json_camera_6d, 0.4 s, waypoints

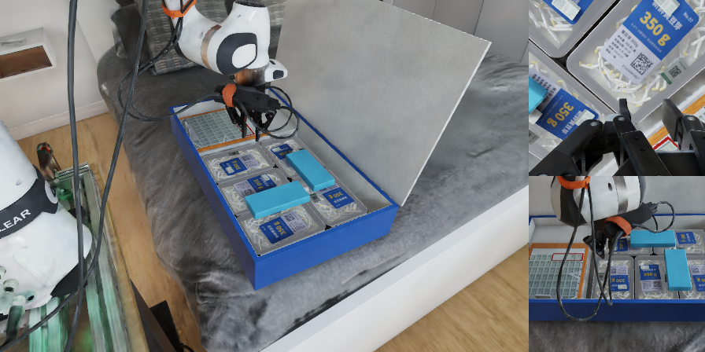R -37 -115 962, -2 74 68, -94 -24 23, 36. Camera 682, -11 -75 -65
{"arm": {"position": [-0.037, -0.115, 0.962], "rotation": [-0.337, 0.631, -0.699, -0.941, -0.242, 0.235], "gripper": 0.036}}

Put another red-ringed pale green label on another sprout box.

{"arm": {"position": [-0.056, -0.179, 1.040], "rotation": [0.319, 0.624, -0.713, -0.947, 0.192, -0.256], "gripper": 0.036}}
